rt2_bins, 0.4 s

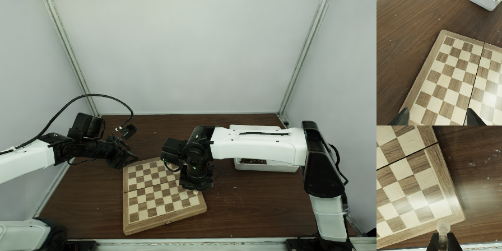R 163 -17 109, 16 1 -99, -10 -99 -3, 12. L 268 216 162, 44 -60 -67, -80 -61 1, 60. Camera -177 6 656, 78 0 -63, -1 -100 -1

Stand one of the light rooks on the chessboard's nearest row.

0 128 129 124 127 128 128 255 128 128 128 128 128 128 92
